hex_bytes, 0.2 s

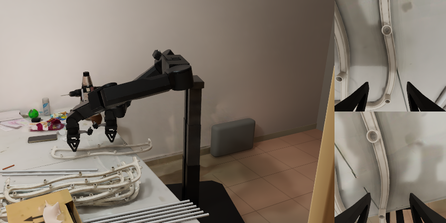R -329 857 1879, 2 100 1, -10 -1 99, 55. L -514 847 1736, 0 100 1, 22 1 -98, 55. Base. Camera 910, 0 34 94, 100 0 0

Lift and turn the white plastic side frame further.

8148047F07F68127FC71B7F582C8017FA7FE7EF70C800800800
